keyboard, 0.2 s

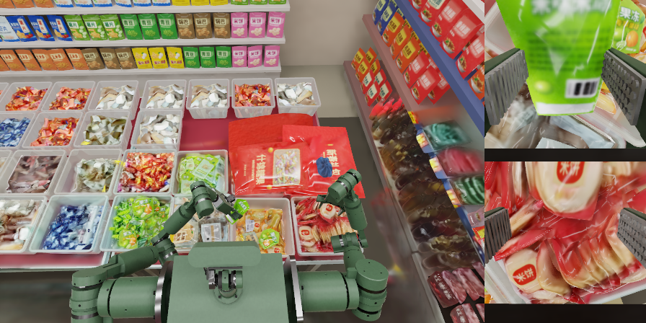R 406 1187 509, 2 100 5, 92 0 -40, 82. L -30 1183 501, 39 92 11, 55 -13 -82, 56. Camera 1403, 0 83 55, 100 0 0

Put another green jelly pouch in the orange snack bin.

R> z3 L> d56 f1 w4 i4 e6 l4 x4
